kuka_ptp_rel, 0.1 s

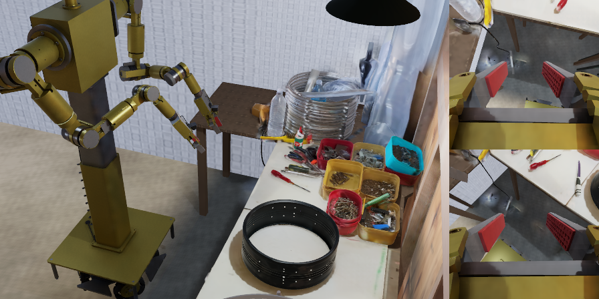R joints -73 108 -156 80 -8 -75 -148, 490 50 218, 42 34 -84, 62 -79 0, 68. L joints -87 -98 127 -105 28 87 -44, 489 312 157, 45 10 -89, 21 -98 0, 58. Torso joints 402. Base. Camera 1123 -1549 1374, -25 79 -56, 95 31 0

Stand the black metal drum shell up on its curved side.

R: GRIP(69.8)
L: GRIP(59.9)
SET_base({forward 4.5, left -2.2, turn_left 0.00})
